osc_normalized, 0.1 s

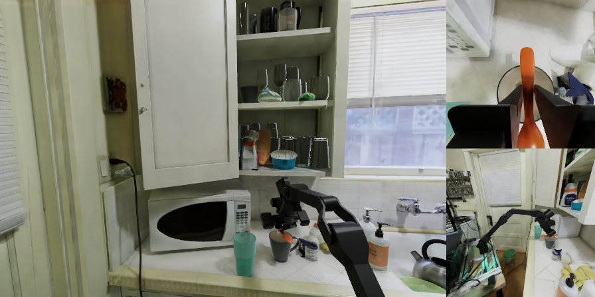R 542 -247 135, 51 -23 -83, -40 -91 1, 13. Camera -79 395 569, 86 -51 -11, -51 -86 -2

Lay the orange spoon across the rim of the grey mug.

[0.003, -0.001, -0.013, 0.000, 0.000, 0.000, 1.00]
